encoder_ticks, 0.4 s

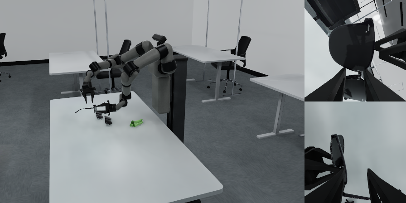R joints -54 31 -48 -98 15 55 -60, 544 -13 211, 1 47 -88, 98 -20 -9, 35. L joints -74 2 -120 -92 -118 -67 -90, 500 -1 158, 98 -19 -1, -7 -44 90, 28. Torso joints 618. Base. Camera 687 1755 840, -30 -89 -34, -95 32 0
1437,2404,1500,930,2222,2669,1364,35,1206,2070,684,998,701,1284,1025,28,618,0,0,2048

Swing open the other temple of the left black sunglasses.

1431,2402,1495,926,2216,2659,1358,35,1206,2070,684,998,701,1284,1025,23,618,0,0,2048
